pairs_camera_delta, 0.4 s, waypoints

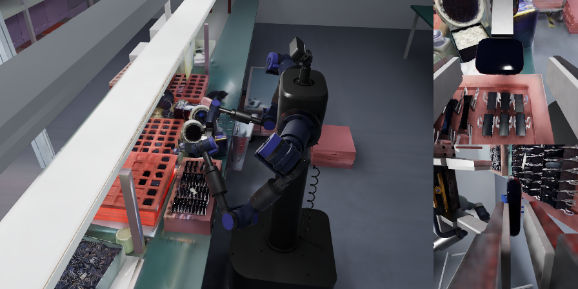R -49 -8 2063, -14 75 -64, 3 65 76, 10. L -56 13 1999, 12 -5 99, 99 8 -12, 57. Camera 1277, 0 -83 -56

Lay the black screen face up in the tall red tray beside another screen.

R: position x=+0 y=+0 z=+0 rotation rx=-0.1 ry=+0.1 rz=-0.1 grip=-10 | L: position x=+1 y=-1 z=+13 rotation rx=-0.1 ry=+0.0 rz=+0.1 grip=-1
